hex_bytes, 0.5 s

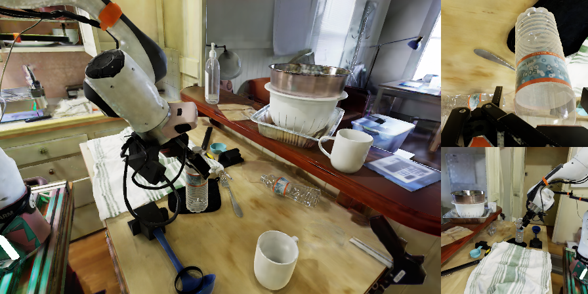R -52 345 519, 39 84 38, -71 1 71, 87. Camera 489, 2 46 89, 100 -4 0

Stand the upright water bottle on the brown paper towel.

7FA7FB8017F880980775A
